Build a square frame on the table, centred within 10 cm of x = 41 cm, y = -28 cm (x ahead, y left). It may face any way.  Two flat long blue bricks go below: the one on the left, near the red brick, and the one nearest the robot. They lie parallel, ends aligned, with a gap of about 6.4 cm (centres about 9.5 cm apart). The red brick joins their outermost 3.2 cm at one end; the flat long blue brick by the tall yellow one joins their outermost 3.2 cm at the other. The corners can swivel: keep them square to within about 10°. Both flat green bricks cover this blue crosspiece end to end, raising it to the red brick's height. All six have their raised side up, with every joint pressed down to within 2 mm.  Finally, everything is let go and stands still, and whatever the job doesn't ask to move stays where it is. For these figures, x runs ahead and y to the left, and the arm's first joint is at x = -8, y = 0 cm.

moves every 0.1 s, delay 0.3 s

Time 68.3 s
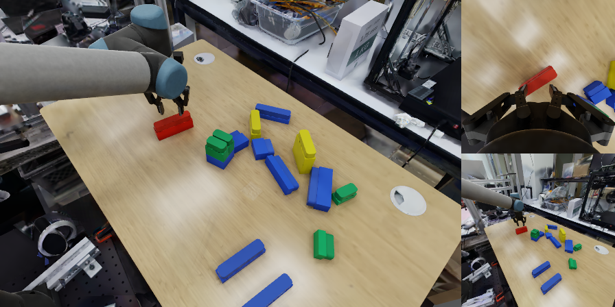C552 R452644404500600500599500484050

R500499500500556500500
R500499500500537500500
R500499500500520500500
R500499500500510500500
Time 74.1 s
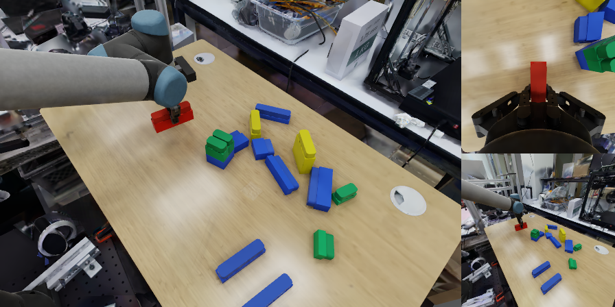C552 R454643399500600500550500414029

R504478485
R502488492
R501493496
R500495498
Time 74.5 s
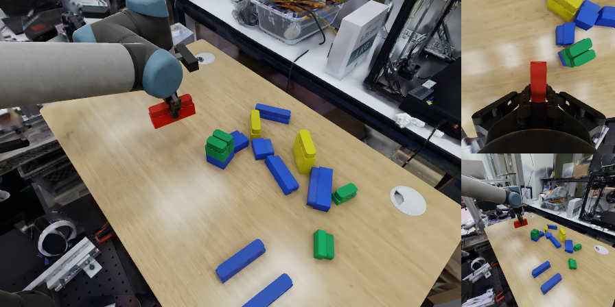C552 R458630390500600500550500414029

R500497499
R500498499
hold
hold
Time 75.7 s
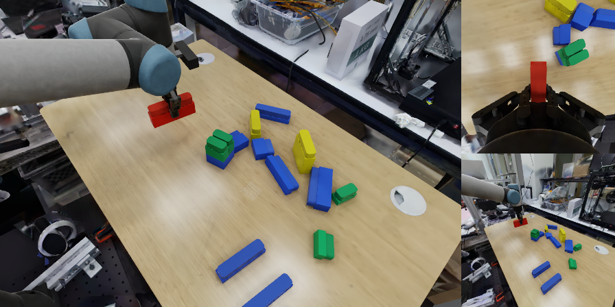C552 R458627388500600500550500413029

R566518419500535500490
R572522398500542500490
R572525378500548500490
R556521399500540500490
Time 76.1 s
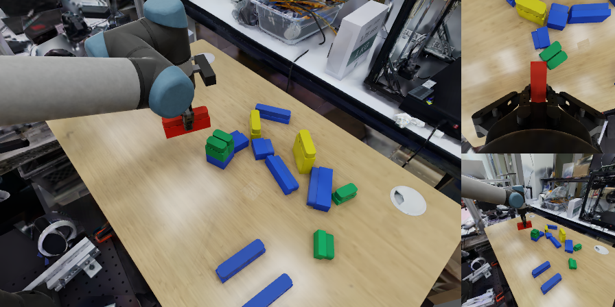C552 R472630375500600500532500405029

R556524378500546500490
R538518408500535500490
R536522388500542500490
R531524372500548501490
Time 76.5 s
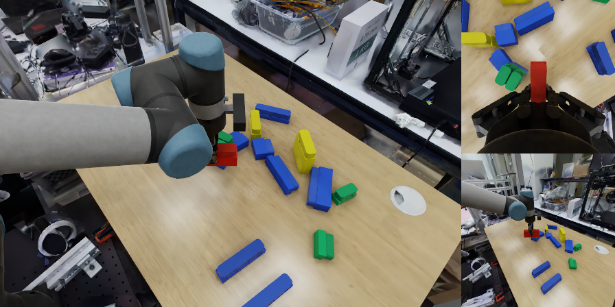C552 R489635351500600500497500400029

R523520394500539501490
R517522383500543501490
R509522383500544500490
R502522384500544500490
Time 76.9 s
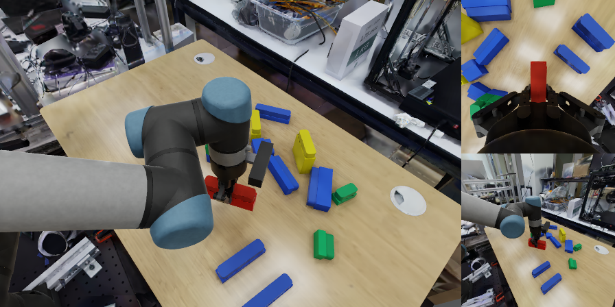C552 R499640325500600500463500407029

R497521396500540500490
R494516419500532500490
R494512447500521500490
R495507469500513500490
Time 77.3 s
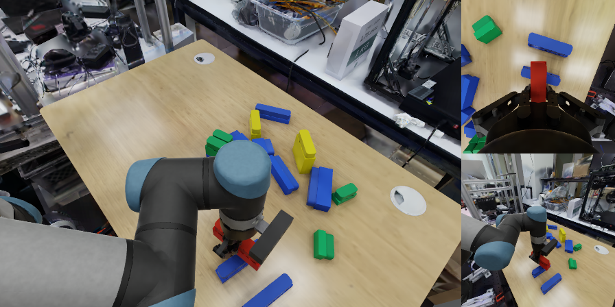C552 R504645297500600500433500426029

R496505484500507500490
R497503493500503500490
R498502497
R498502499
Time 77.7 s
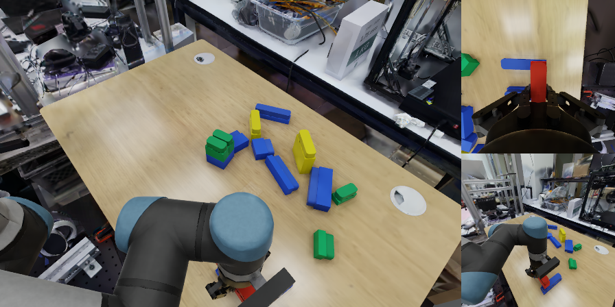C552 R503647282500600500419500442029

R498502500
R499501500
hold
hold
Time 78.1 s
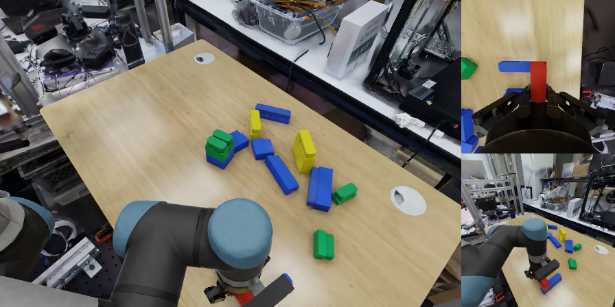C552 R503648280500600500418500443029

hold
R500501500
R500502500
R500503500
R500504500
R500504500
R500505500
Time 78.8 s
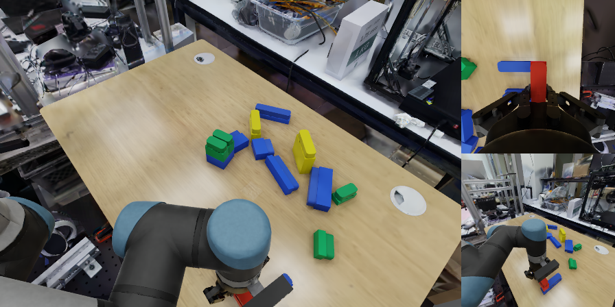C552 R502648280500600500418500443029

R500506500
R500505500
R500506500
R500506500
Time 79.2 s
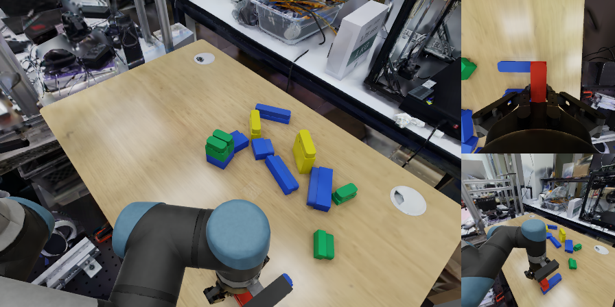C552 R502649280500600500418501443029

R500506500
R500506500
R499506500
R499506500
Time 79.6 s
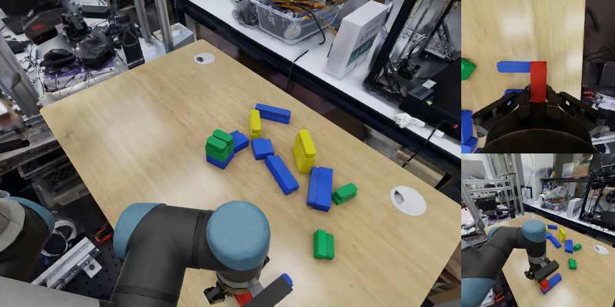C552 R503649280501600500418501443029

R499507500
R499507500
R500507500
R500507500
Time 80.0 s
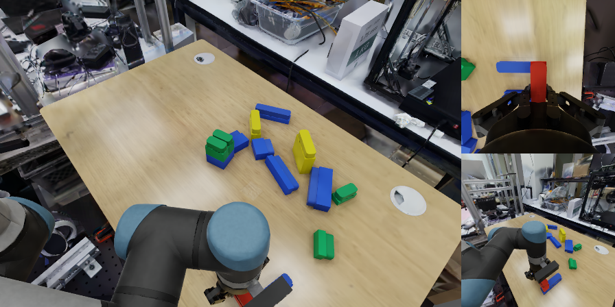C552 R503650280501600500418501443029

R500507500
R499507500
R499507500
R499507500
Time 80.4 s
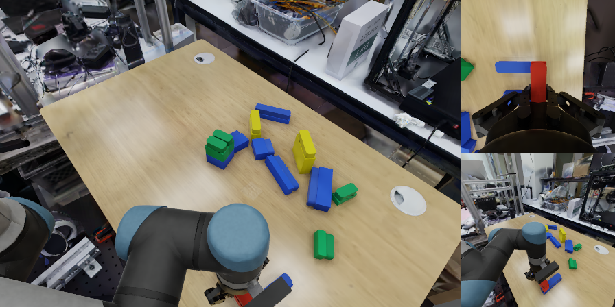C552 R503651280501600500418501443029

R499506500
R500506500
R500506500
R500507500
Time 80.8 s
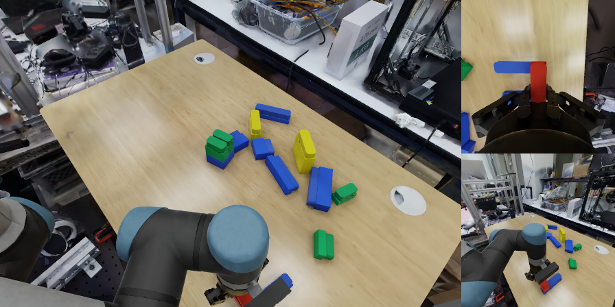C552 R503652280501600500418501443029

R499507500
R499507500
R499507500
R499507500
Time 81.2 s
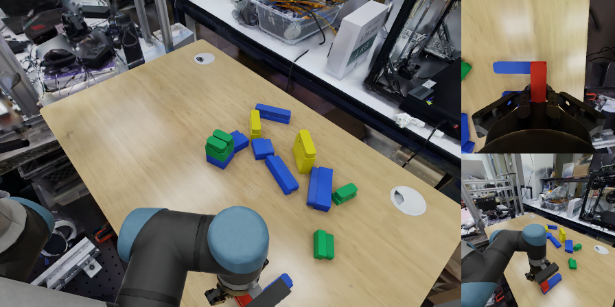C552 R503653280501600500418501443029

R500506500
R500507500
R499506500
R499507500
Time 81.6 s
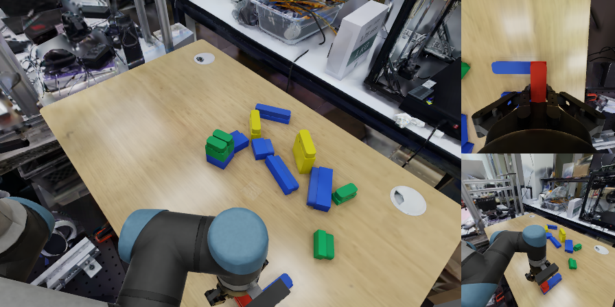C552 R503654280501600500418501443029

R499507500
R499507500
R499507500
R500500500500500500490
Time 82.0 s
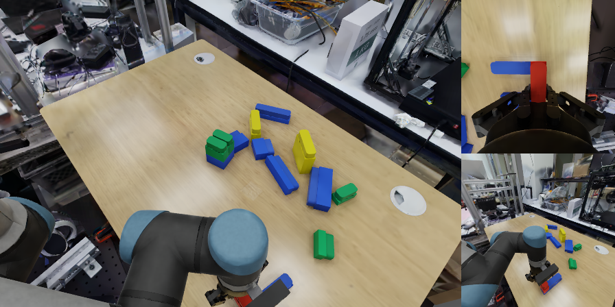C552 R503655280501600500418501443029

hold
hold
hold
R499500500500500501522
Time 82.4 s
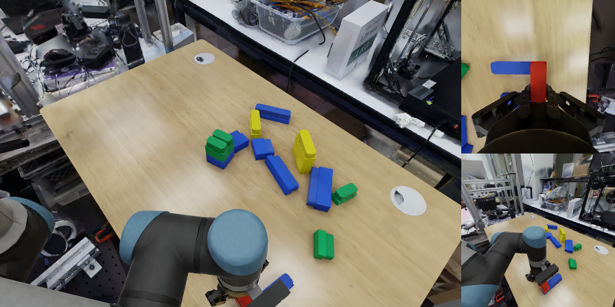C552 R503655280501600500418501443029

R499501500500500502522
R500479500500500502522
R500457500500500502522
R503450505500500501540
R505450510500500500539
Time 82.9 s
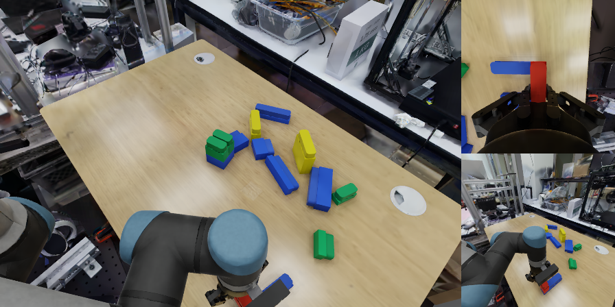C552 R503655280501600500418501443030

R505463510500500500534
R505475508500500499534
R504485505500500499524
R503492503500500499509
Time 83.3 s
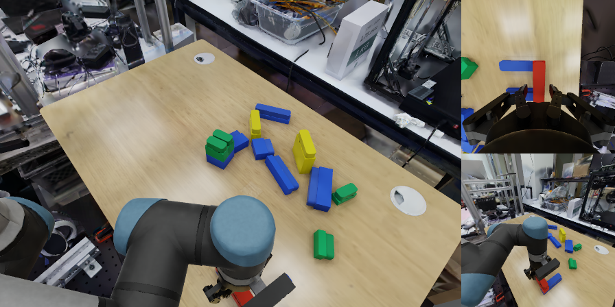C552 R503645281499600500418499443056

R502495501
R502497501
R502498501
R502498500
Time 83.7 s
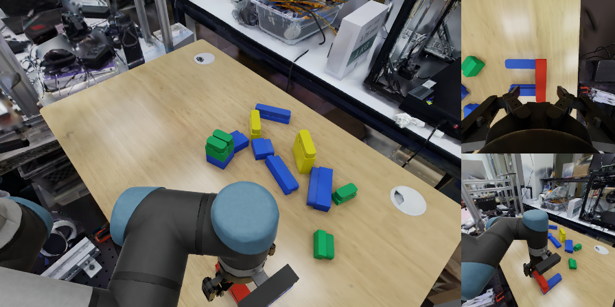C552 R503641282499600500418499443085

hold
hold
hold
R503501503500497500500
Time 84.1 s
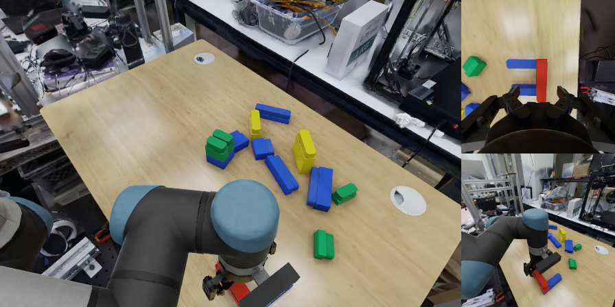C552 R504641283500600500418500443085

R512500513500490500500
R525500529500479500500
R539502550500466501500
R551504572500453501500
R559508594500442501500
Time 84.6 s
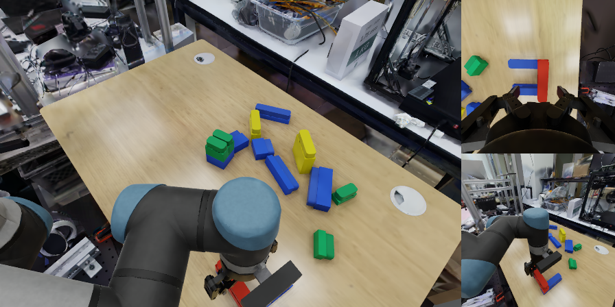C552 R505640284500600500419500441085

R561513613500434501500
R546512593500448500500
R541517603500445500500
R535521610500445500500
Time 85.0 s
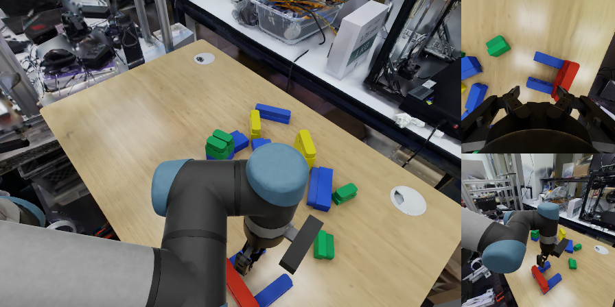C552 R516640299500600500444500417085

R530525619499442500500
R521522596499454501500
R514523592499457501500
R508522580499463501500
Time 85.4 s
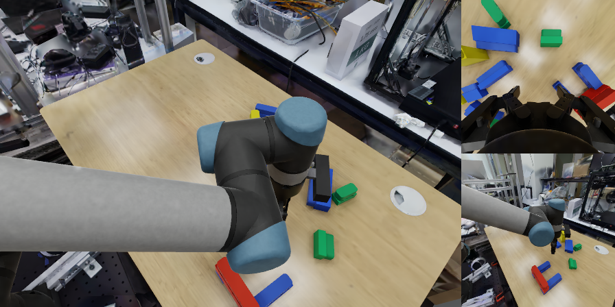C552 R527643324500600500488500401085

R504519565500470501500
R502515546500479501500
R500511528500487501500
R500508515500493501500
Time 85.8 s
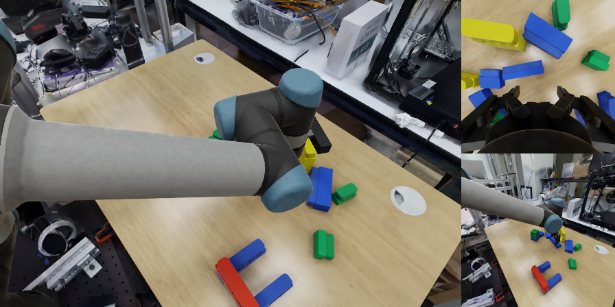C552 R531647347500600500526500403085

R499506507500497500500
R499506503
R499505501
R499505500
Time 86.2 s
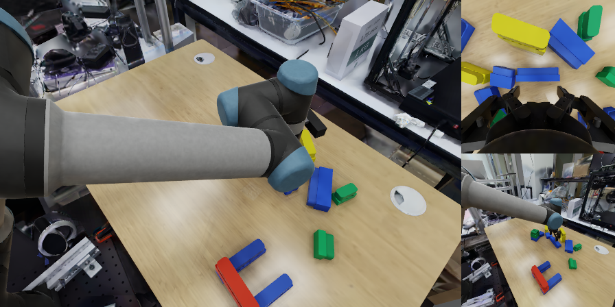C552 R531649356500600500539500408085

R499505499
R499504499
R499502499
hold
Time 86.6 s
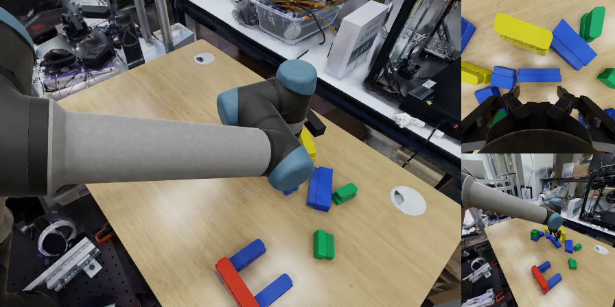C552 R531649357501600501539500408085

hold
hold
hold
hold
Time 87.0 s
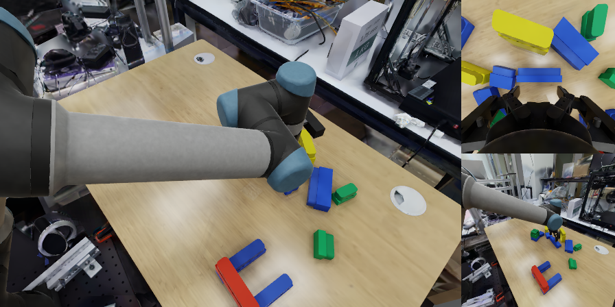C552 R531650357500600500539500408085

R501504500
R501509499
R501514499
R501518499
R501520499
R501521499
R500521499
R500520499
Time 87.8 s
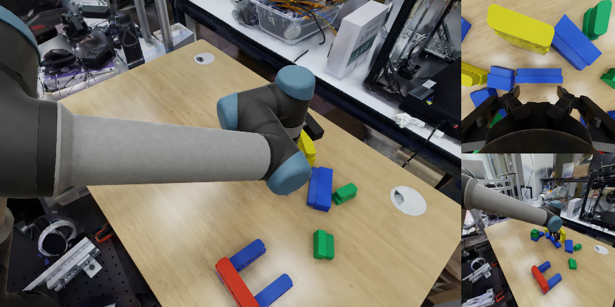C552 R531653356500600500539500408085

R500518499
R500517499
R500513499
R500509499
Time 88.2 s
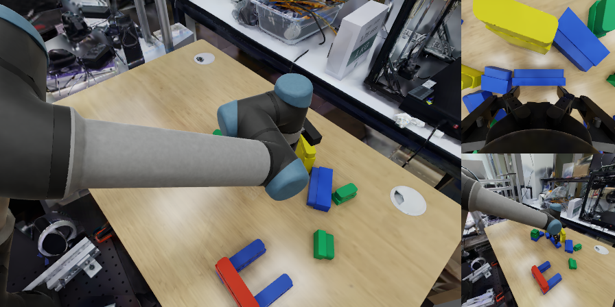C552 R531658356500600500539500408085

R495507497
R491506496
R487505494
R485504493
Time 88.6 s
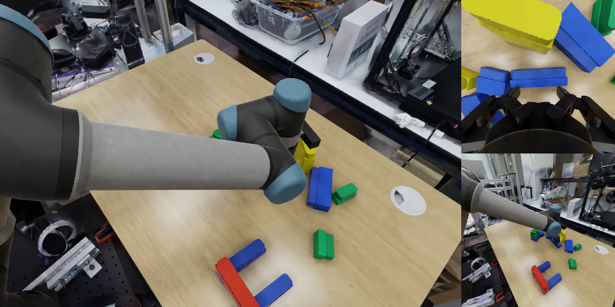C552 R531660356501600500539500408085

R488504495
R492505496
R496506498
R498508499
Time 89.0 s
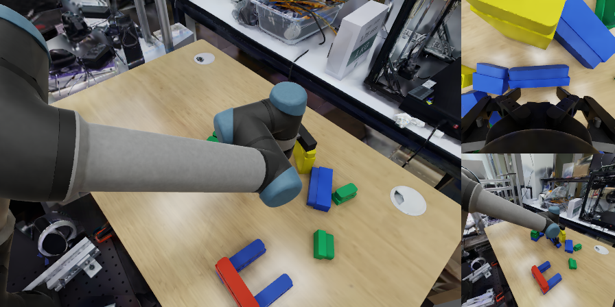C552 R528662355500600500539500408085

R500508499
R500510499
R500509499
R500507499
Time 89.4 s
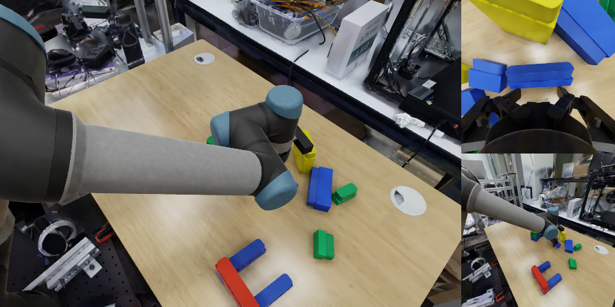C552 R527663355500600500539500408085

R500482500
R500458500
R514441505
R528429511
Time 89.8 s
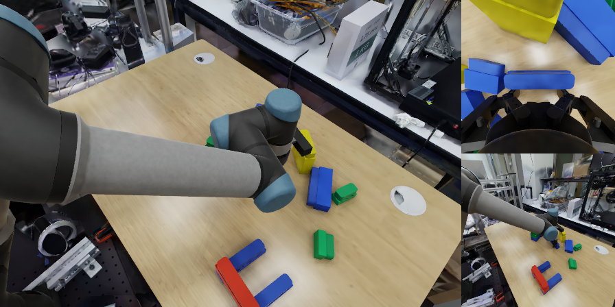C552 R527665354500600500539500408085

R527441511500477500466
R522457509500454500466
R514472506500433500466
R507485503500419500490
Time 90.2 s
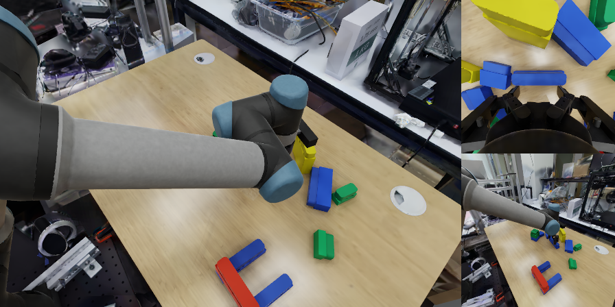C552 R529655355500600500540500408085

R504492502500412500477
R502495501500409500492
R501496501500406500500
R501497501500404500500
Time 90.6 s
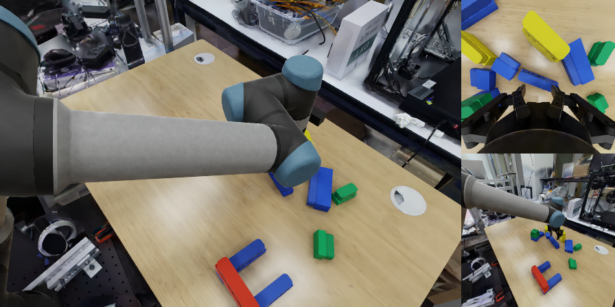C552 R533647357500600500577500436055

R501497501500424500500
R501497501500444500500
R501497501500464500500
R501497502500480500500
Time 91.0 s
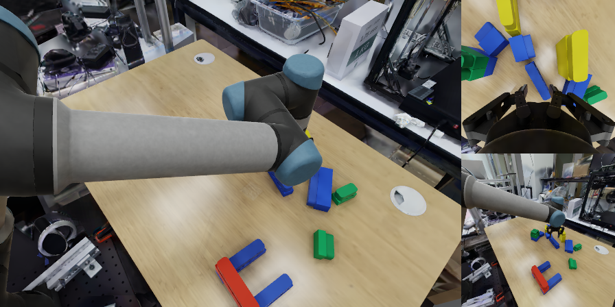C552 R533647357500600500600500501051

R501498502500490500500
R501498502500495500500
R501498501
R500498501
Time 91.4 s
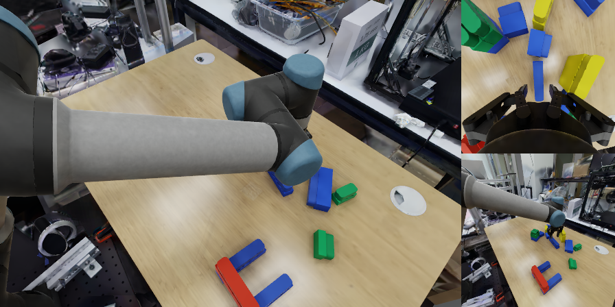C552 R533647357500600500593500537051

hold
hold
hold
hold
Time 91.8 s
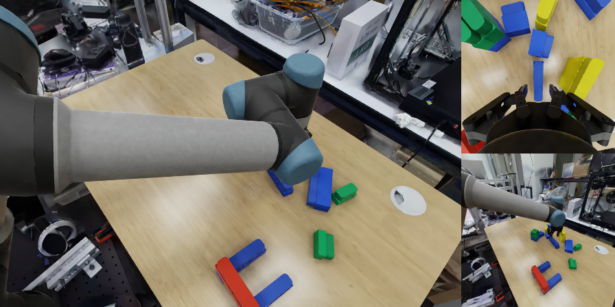C552 R534646357500600500591500540051

hold
R501517500
R501550500
R500567499
R499561499
R498545499
R498527498
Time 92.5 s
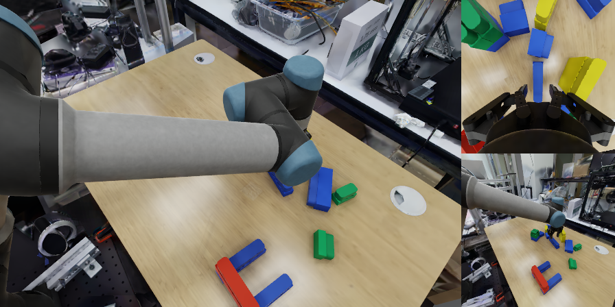C552 R534650357500600500592500540051

R498515499
R498508499
R499502499
R500498499
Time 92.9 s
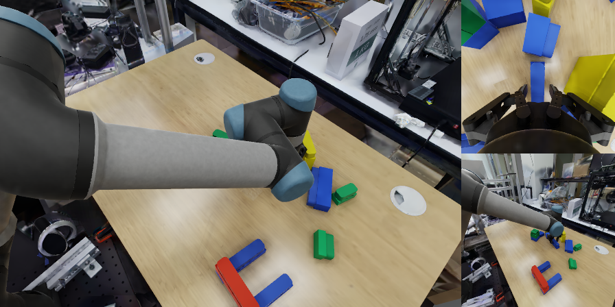C552 R534662357500600500592500540051

R500496499
R501495500
R501495500
R501495500
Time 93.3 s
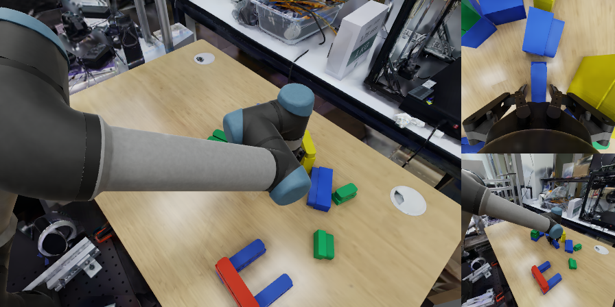C552 R533664357500600500592500540051

R501495500
R502495500
R502496500
R502497501
hold
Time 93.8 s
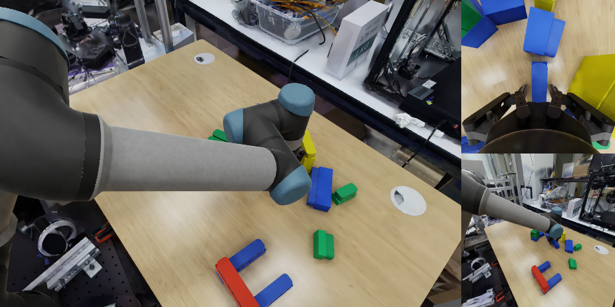C552 R533664357499600500592501540051

hold
hold
hold
hold
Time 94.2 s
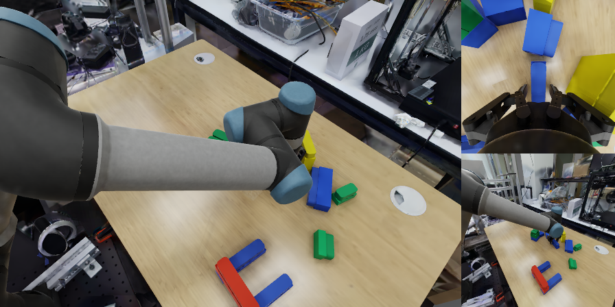C552 R533663357500600500592500540051

R499501500500500500460
R499501500500500500460
R499501500500500500460
hold
R499501500500500500460
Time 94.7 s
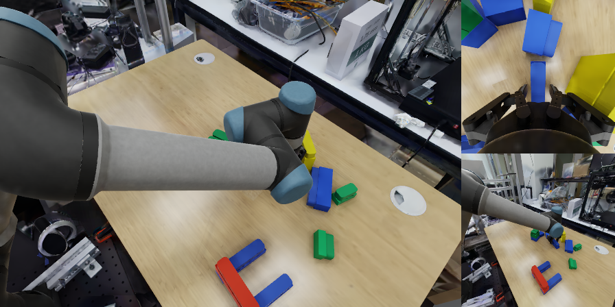C552 R534663357500600500592500540051

R499501500500500500471
R499501500500500500471
R499501500500500500471
hold
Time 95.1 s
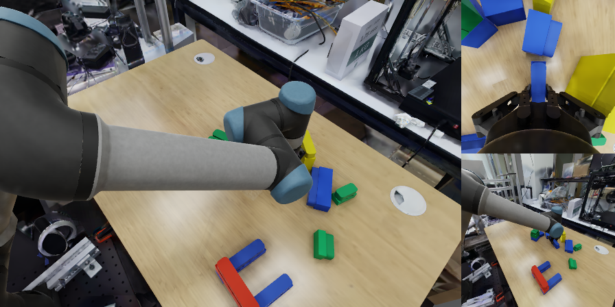C552 R534663357500600500592500540029

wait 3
R499486500
R499471500
R497457489
R496446479
R497455480
R498467484
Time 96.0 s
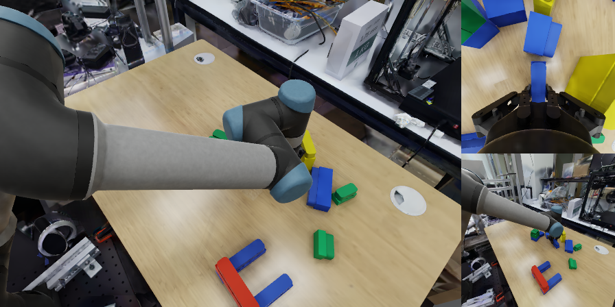C552 R533660357500600500592500540029

R499480489
R499490494
R500496497
hold
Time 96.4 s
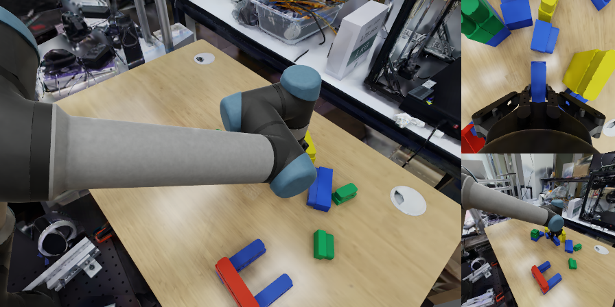C552 R533650353500600500592500540029

R500503500
R500503501
R501503502
R500503502
